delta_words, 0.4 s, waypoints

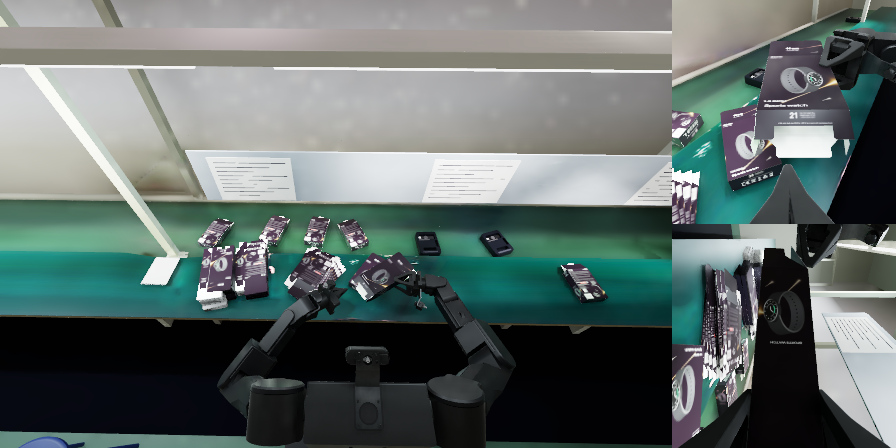R 239 1061 580, -99 1 11, -1 -100 0, 41. L 34 1025 525, 81 26 53, 54 0 -84, 0. Camera 1247, 0 77 64, 100 0 0

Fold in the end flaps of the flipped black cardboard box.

R left 3 near 1 tipleft 1 close 1 L right 12 near 3 tipaway 0
